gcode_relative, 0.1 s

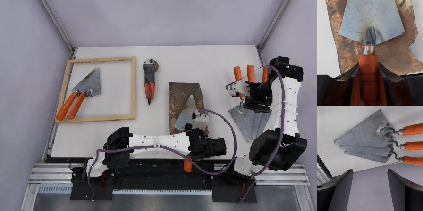R 269 -391 202, 16 17 -97, 98 -15 13, 61. L 146 -116 119, 70 1 -71, -13 -98 -14, 27. Camera -142 -19 964, 46 4 -88, 2 -100 -3

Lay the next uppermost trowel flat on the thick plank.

T1 G91 G1 X0.0 Y0.0 Z0.0 A0.0 B0.0 C0.0 S60.3
T2 G91 G1 X0.5 Y0.0 Z-0.5 A0.0 B0.4 C0.4 S46.5
